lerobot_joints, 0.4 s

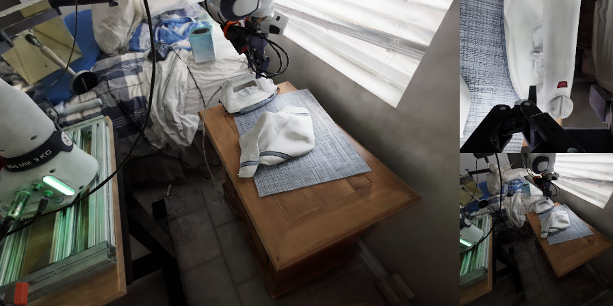R joints 9 41 7 -103 12 147 5, 629 207 100, -1 22 -98, 1 98 22, 60. Camera 297 -491 531, 17 64 -75, 92 -38 -12
{"j1.pos": 8.6, "j2.pos": 41.3, "j3.pos": 7.3, "j4.pos": -102.7, "j5.pos": 11.8, "j6.pos": 146.5, "j7.pos": 5.3, "grip.pos": 69}

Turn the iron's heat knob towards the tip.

{"j1.pos": -9.2, "j2.pos": 39.6, "j3.pos": 23.0, "j4.pos": -115.3, "j5.pos": 28.1, "j6.pos": 154.1, "j7.pos": -16.4, "grip.pos": 91}
